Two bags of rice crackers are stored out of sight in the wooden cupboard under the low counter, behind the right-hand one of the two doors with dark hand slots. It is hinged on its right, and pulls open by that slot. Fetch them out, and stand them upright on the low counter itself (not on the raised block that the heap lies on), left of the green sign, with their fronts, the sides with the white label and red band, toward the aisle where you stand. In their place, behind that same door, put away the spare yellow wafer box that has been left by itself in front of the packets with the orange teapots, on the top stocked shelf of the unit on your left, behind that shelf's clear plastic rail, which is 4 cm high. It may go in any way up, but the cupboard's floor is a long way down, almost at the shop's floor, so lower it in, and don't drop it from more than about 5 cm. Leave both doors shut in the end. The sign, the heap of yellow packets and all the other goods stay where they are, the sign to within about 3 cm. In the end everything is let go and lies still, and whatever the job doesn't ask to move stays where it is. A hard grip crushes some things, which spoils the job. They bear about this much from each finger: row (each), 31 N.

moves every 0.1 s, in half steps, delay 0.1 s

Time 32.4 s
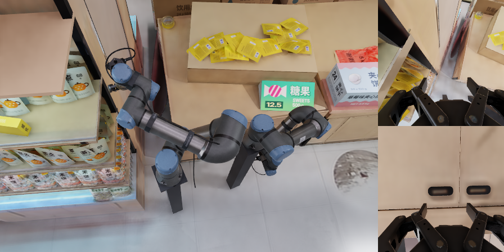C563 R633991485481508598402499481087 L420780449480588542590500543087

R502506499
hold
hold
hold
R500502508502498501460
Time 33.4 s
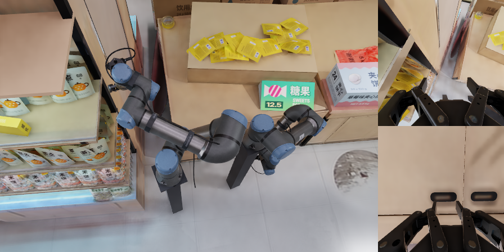C563 R634994489483507598402499483040 L420780449480588542590500543087

R501504525502498499490
R503504528502498501500
R499504527
R498504524
R496502522
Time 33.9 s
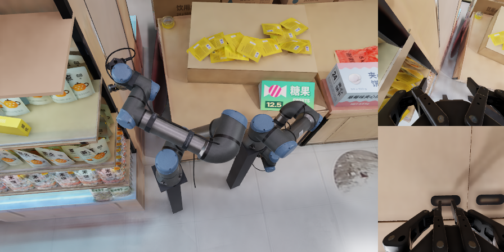C563 R634995495481506598402500481023 L420780449480588542590500543087

R498502516
R498502516
R498502514
R496502515
R498500514
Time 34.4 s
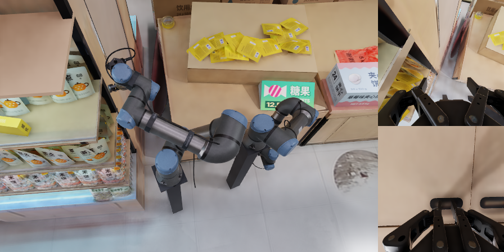C563 R633995499481506598402500481023 L420780449480588542590500543087

R497500512
R497500510
R498500508
R498502508
R498502506
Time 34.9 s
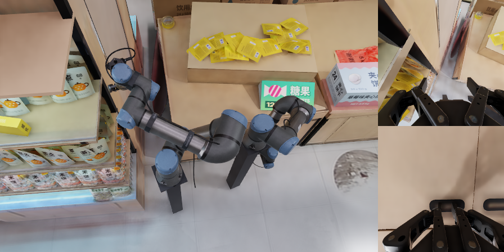C563 R633995501481506598402500481023 L420780449480588542590500543087

R498502508
R498500506
R498500506
R498500506
R498502506
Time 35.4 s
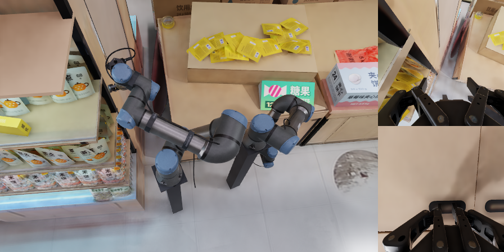C563 R633995503481506598402500481023 L420780449480588542590500543087

R498502506
R499500504
R498500506
R498500506
R498500506
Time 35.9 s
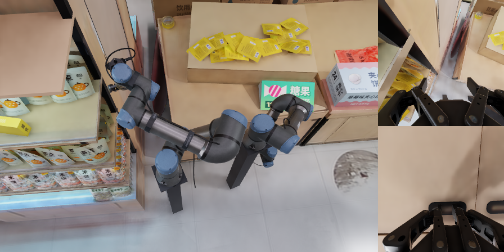C563 R632996504481506598402500481023 L420780449480588542590500543087

R499500504
R498500506
R499500504
R499500502502500501532
R500500500502500501532
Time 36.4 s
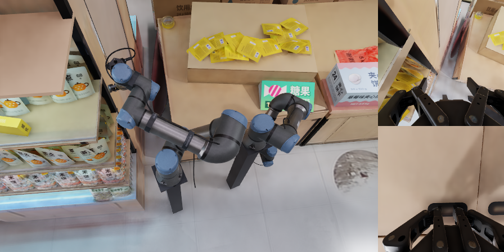C563 R632996505481506598402500481024 L420780449480588542590500543087

R500502500502500501531
R500502500500500500517
R502502501500500500506
R502502501500500500506
R500500500500500500506
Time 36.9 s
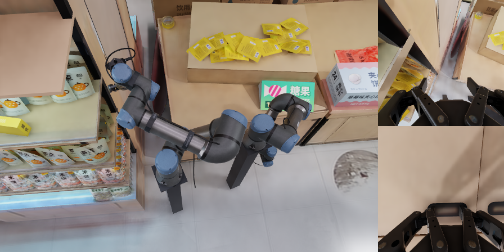C563 R632996505480505598402500480049 L420780449480588542590500543087

R502500501500500500506
R502500501500500500506
R502500501500500500506
R501500502500500500506
R501500502500500500506
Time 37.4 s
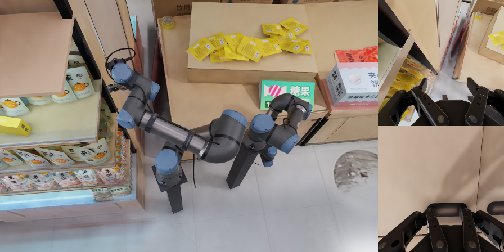C563 R632996505480505598402500480049 L420780449480588542590500543087

R501500502500500500506
R502500501500502500506
R502500501500502500506
R502500501500500500506
R502500501500500500506
R500500500500500500506
R501500496502498501506
R502500486504496501506
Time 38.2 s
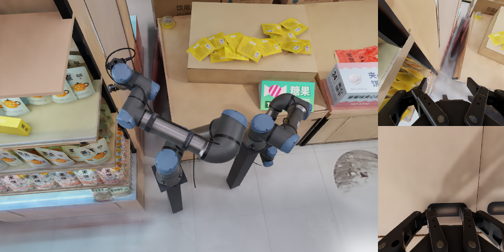C563 R632996505480506598402500480049 L420780449480588542590500543087

R501500480504494501506
R502500478504492501506
R502500476504492501506
R503500474504490501506
R503498474504492501506
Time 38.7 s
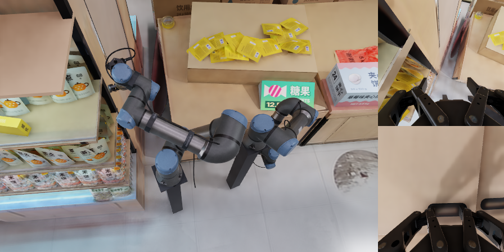C563 R632996500475503597403500475049 L420780449480588542590500543087

R503498474504490501506
R504498476504490501506
R502500476502490501506
R505500474502490501506
R505500474500490500506
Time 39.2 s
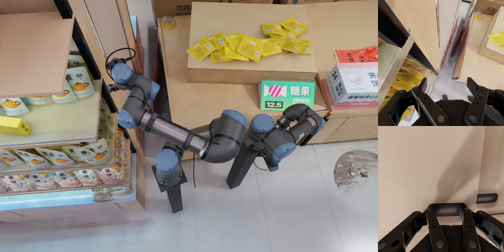C563 R633995494469500595405500469049 L420780449480588542590500543087

R505500472500490500506
R505500474500492500506
R507500475502490501506
R507500475500490500506
R507500473500490500506
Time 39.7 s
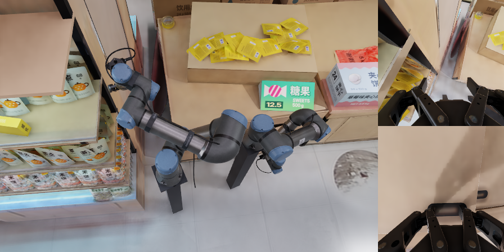C563 R635995488462500593407500462049 L420780449480588542590500543087

R507500473500490500506
R507500473500490500506
R507500473500490500506
R509500474500490500506
R509500474500490500506
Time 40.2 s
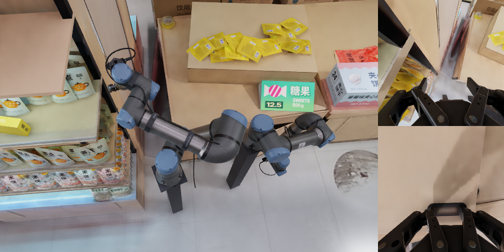C563 R637995482456500590410500456049 L420780449480588542590500543087

R505500483500492500506
R504500485500494500506
R505500483500494500506
R505500481500492500506
R505500483500492500506
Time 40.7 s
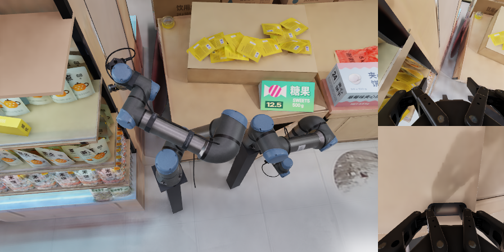C563 R639995478451500587413500451049 L420780449480588542590500543087

R504500485500494500506
R507500483500494500506
R504500486500494500506
R503500488500494500506
R503500488500496500506
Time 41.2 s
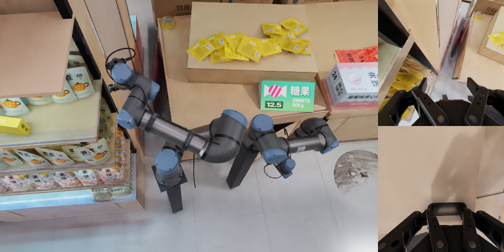C563 R640995475447500585415500447049 L420780449480588542590500543087

R503500488500496500506
R503500488500496500506
R503500490500494500506
R503500490500496500506
R502500492500496500506
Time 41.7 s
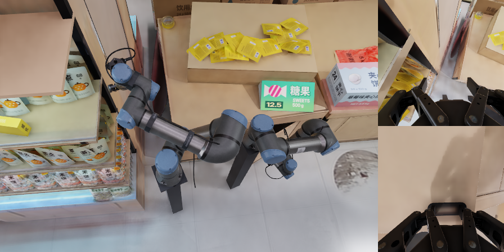C563 R641995473445500583417500445049 L420780449480588542590500543087

R502502494500498500506
R502502494500496500506
R502502494500496500506
R502500492500496500506
R502500494500498500506
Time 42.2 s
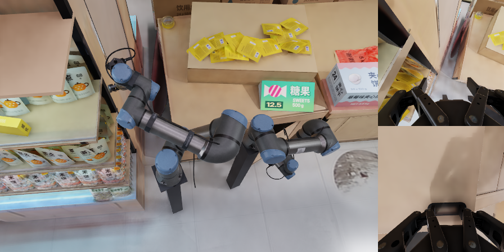C563 R642995471443500582418500443049 L420780449480588542590500543087

R502500494500498500506
R502500494500498500506
R502500492500498500506
R502500494498498499506
R502500494498496499506
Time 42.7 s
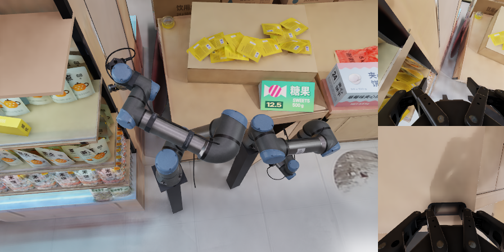C563 R643995470443500582418500443049 L420780449480588542590500543087

R502500494500496500506
R502500494500496500506
R501500496500498500506
R499502498500500500506
R499502498500500500506
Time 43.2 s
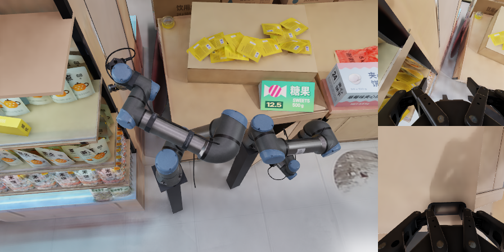C563 R643995469441500581419500441049 L420780449480588542590500543087

R499502498500500500506
R499502498500500500506
R498500499500500500506
R498500499500500500506
R505500489500494500506
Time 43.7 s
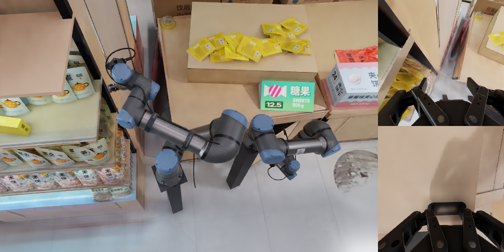C563 R643995469441500581419500441049 L420780449480588542590500543087

R512500478500490500506
R513500476500490500506
R514500479500490500506
R515500477500490500506
R515500475500490500506
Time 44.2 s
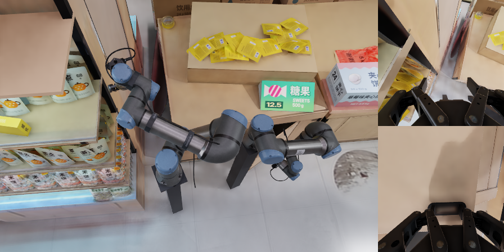C563 R645995465436500577423500436049 L420780449480588542590500543087

R517500476499492498506
R517500476499490498506
R517500476501490498506
R519500476500490500506
R519500476500490500506
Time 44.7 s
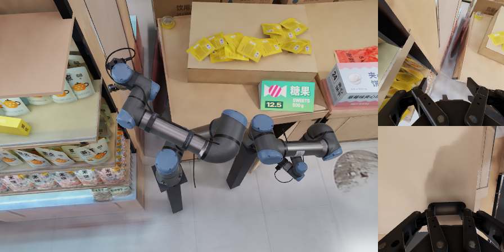C563 R649995460431501572428500431049 L420780449480588542590500543087

R521500475498490499506
R521500475500490500506
R521500475500490500506
R521500475500490500506
R523500477501490498506
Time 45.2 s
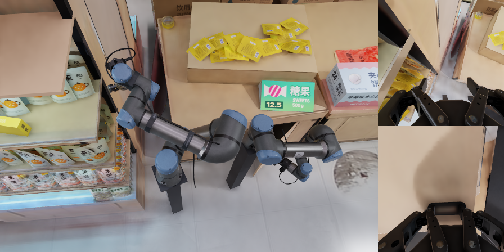C563 R654996454425502567433500425050 L420780449480588542590500543087

R523500475501490498506
R523500475501490498505
R525500476498490499505
R525500476498490499505
R525500478500490500505
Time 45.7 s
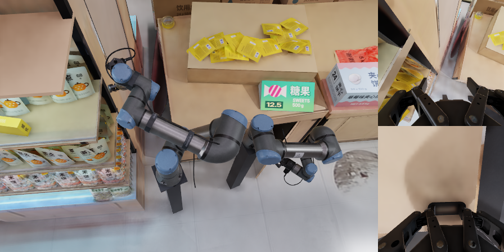C563 R659996449421503561439500420050 L420780449480588542590500543087

R525500478501490498505
R524500480500490500505
R527500478501490498505
R527500478500490500505
R526500480500490500505
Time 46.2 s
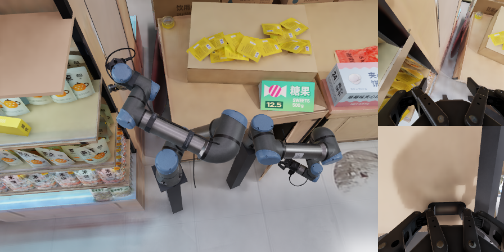C563 R665996444416503554446500416050 L420780449480588542590500543087

R526500480500490500505
R526500482500490500505
R526500482501490498505
R528500483501490498505
R528500483501490498505
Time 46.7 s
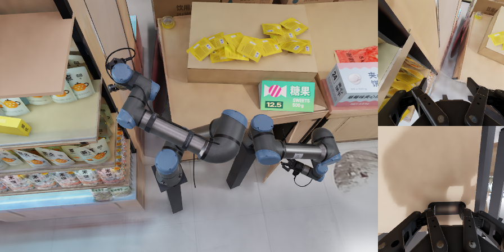C563 R671996440412504547453500412050 L420780449480588542590500543087

R525500484500492500505
R522500487500492500505
R520500489500494500505
R517500490500494500505
R515500492500494500505
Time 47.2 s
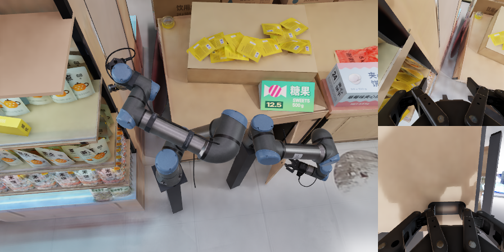C563 R676996437409505541459500409050 L420780449480588542590500543087

R515500492500494500505
R512500493500494500505
R512500493500496500505
R510500494500496500505
R510500494500496500505
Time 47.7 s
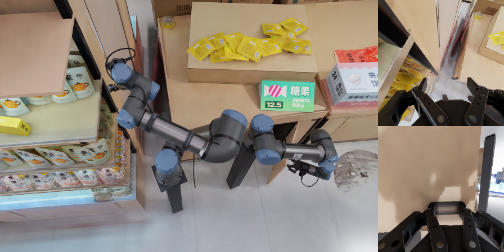C563 R679996435407505537463500407050 L420780449480588542590500543087

R507500496500496500505
R507500496500498500505
R507500496500498500505
R507500496500498500505
R507500496500498500505
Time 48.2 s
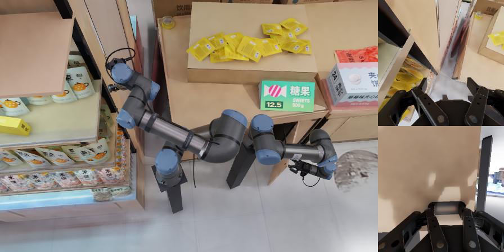C563 R681996434407505535465500406050 L420780449480588542590500543087

R505500497500498500505
R505500497500498500505
R505500497500498500505
R505500497502498501505
R505500497502498501505
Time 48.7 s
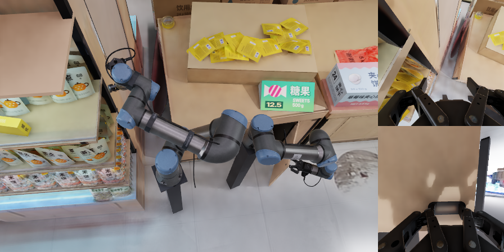C563 R683996434406506534466500406050 L420780449480588542590500543087

R503500497502498501505
R503500497500498500505
R505500497500498500505
R505500497500498500505
R505500497500498500505
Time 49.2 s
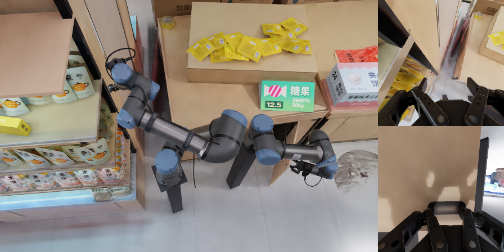C563 R684996433406506533467500406050 L420780449480588542590500543087

R502500499500498500505
R501500498500498500483
R500500500499498502483
R498500499499500502483
hold
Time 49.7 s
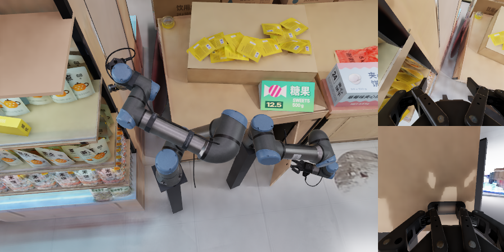C563 R684996433405505531468500405035 L420780449480588542590500543087

hold
R504498501
R500500500
hold
hold
hold
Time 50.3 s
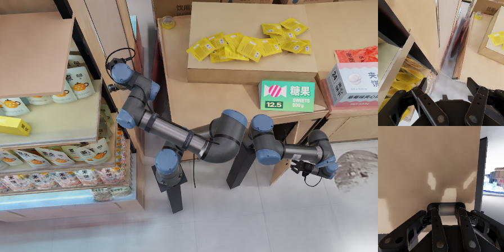C563 R684996433405505532468499405033 L420780449480588542590500543087

hold
R513498497
R525498492
R521500491
R515500490
R519498491
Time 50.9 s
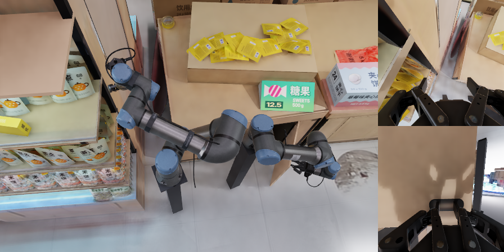C563 R688995432405505532468500405033 L420780449480588542590500543087

R524498490499500498500
R512490493496500491500
R505480497494500486500
R507468498493500481500
R507468498493500479500
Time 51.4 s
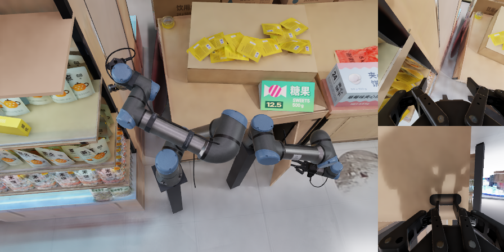C563 R691993431406512532468499405033 L420780449480588542590500543087

R502478499495500486500
R502478499495500486500
R505478497495498486500
R505468497493498481500
R507470498493500479500
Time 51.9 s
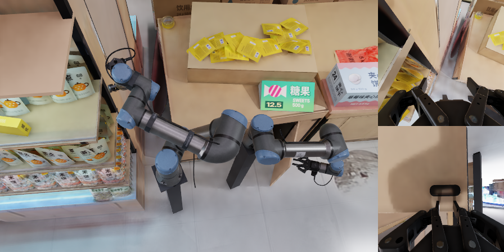C563 R692987430408525531468499405033 L420780449480588542590500543087

R502480499495500486500
R502480499495500486500
R502478499494500486500
R502468499493500481500
R504468499493500479500
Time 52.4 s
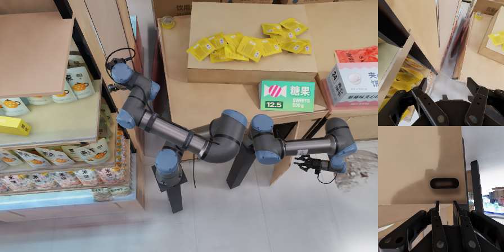C563 R693981430413539529468499405033 L420780449480588542590500543087

R502478501495498486500
R495480503495500488510
R491480504497500489510
R484472504496500484509
R486472505494500484500
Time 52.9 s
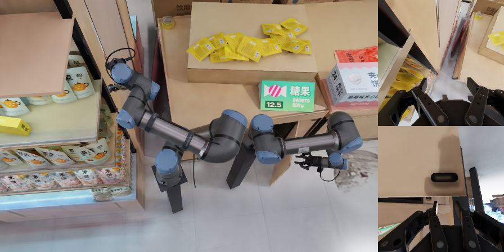C563 R692976430418550528468500405043 L420780449480588542590500543087

R484474506494500486500
R491482504494500490500
R488482505496498491512
R486480505497500489512
R479474507495500486512
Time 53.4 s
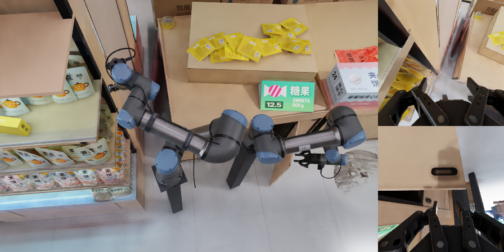C563 R689971431423559525468499405049 L420780449480588542590500543087

R481476507495500486500
R481476507495498486500
R481476507495500486500
R486484505496500491500
R495494503
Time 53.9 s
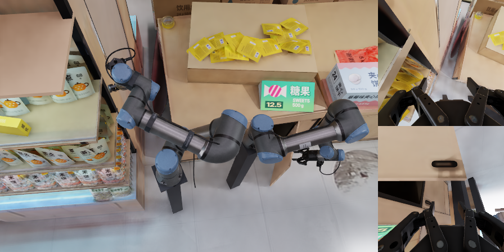C563 R685965433430567523468500405055 L420780449480588542590500543087

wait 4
R499502502
R496510507498504499500
R494522515497508497500
R492536523493512494500
R490544530492516492500
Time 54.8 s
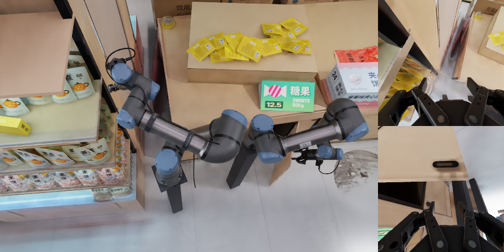C563 R684967435432570524465499406055 L420780449480588542590500543087

R486550538492520492500
R480554544492522492500
R477554548492524492500
R474552551492528492500
R469548552494530492500
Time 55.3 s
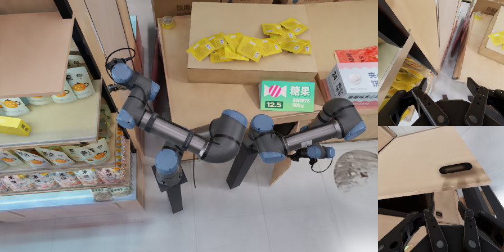C563 R681979444442576530450496413055 L420780449480588542590500543087

R465544553494530492500
R461536552496530493500
R459526551500532494500
R456518548501532496500
R452508545503532497500
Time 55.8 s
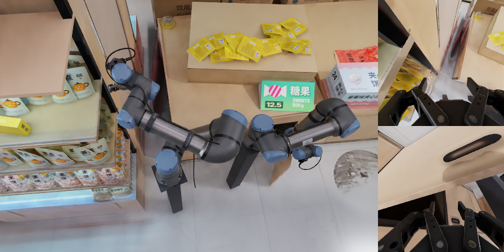C563 R674987456456580540430497428055 L420780449480588542590500543087

R449500542504530499500
R448490540506528500500
R449486536508526502500
R450480530507524504500
R454478525507520504500
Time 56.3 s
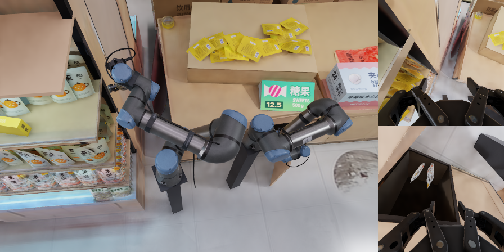C563 R663986466467579552416501446055 L420780449480588542590500543087

R457474519507518504500
R462476517507514504500
R468478512505512505500
R476484510503508505500
R484490504501506502500
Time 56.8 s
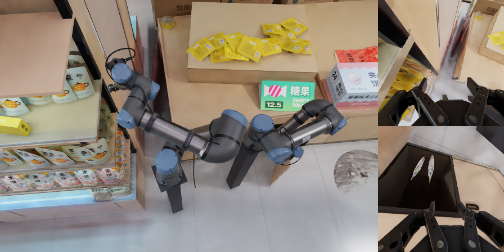C563 R655981470472575560410500457055 L420780449480588542590500543087

R491496502
R494498498
hold
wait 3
R501516504500498500500
R506558516495494496500
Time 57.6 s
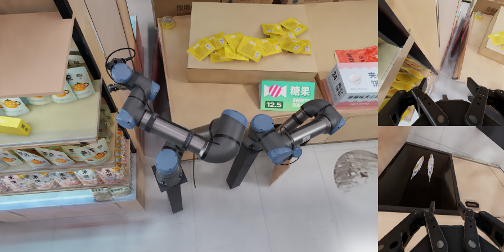C563 R654980470473575561409500459055 L420780449480588542590500543087

R511614534489488493500
R514658549484484491500
R510680561484480489500
R505682564483480487500
R500666560485482486500
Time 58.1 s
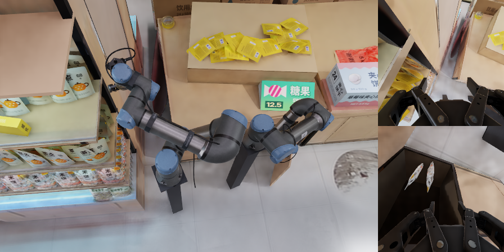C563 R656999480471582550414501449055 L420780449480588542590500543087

R499632549489486489500
R498584531494492492500
R498538514
R499510504
hold
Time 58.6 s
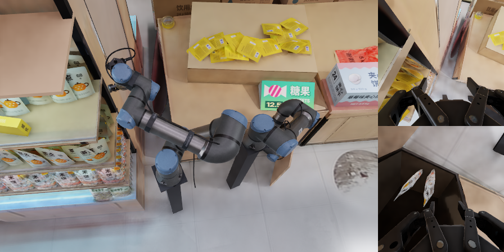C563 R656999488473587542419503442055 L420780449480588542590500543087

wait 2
R501506502
R505524512502504501500
R508548525503510503500
R508568538507516504500
R506580545509520506500
